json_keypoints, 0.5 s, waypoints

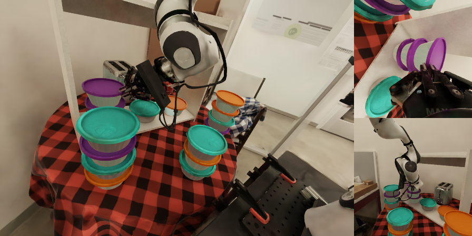R 652 218 223, 56 53 -63, 49 41 77, 11. Camera 178 415 494, 57 -61 -56, -59 -77 24
{"arm": {"points": [584.5, 153.5, 299.0, 644.3, 211.3, 211.1, 659.1, 223.8, 234.8]}}

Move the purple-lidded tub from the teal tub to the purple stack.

{"arm": {"points": [585.3, 151.8, 288.2, 649.4, 211.3, 205.4, 658.7, 219.7, 221.1]}}
